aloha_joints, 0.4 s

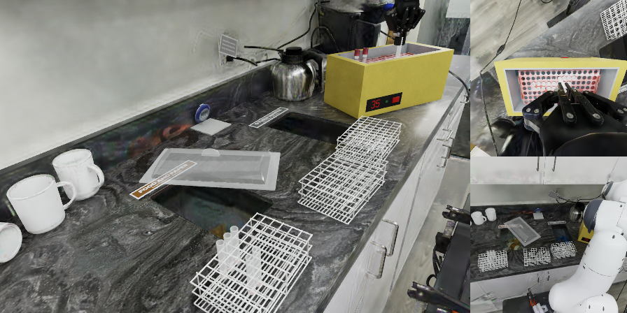R joints -16 19 -23 -96 9 114 -20, 526 -381 206, -1 -1 -100, 38 93 -1, 12. Camera 105 671 414, 66 -57 -49, -68 -73 -7
[-0.281, 0.339, -0.399, -1.683, 0.151, 1.996, -0.348, 0.13]

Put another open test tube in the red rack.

[-0.291, 0.340, -0.390, -1.679, 0.153, 1.996, -0.353, 0.00]
